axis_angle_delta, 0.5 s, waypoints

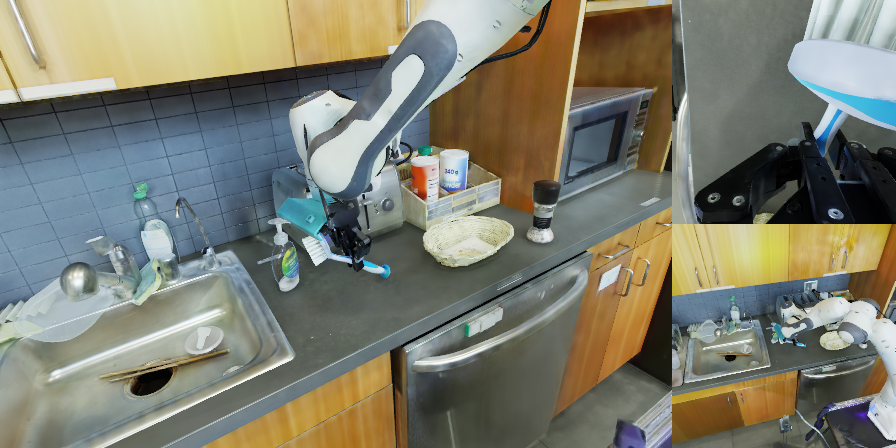R 567 324 84, 2 -18 -98, 100 10 1, 18. Camera 1 642 479, 81 -41 -42, -49 -86 -11

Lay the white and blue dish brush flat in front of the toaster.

position: 0.4 -1.6 -4.0; rotation: -0.99 -0.09 0.08 23.0; gripper: 0.0
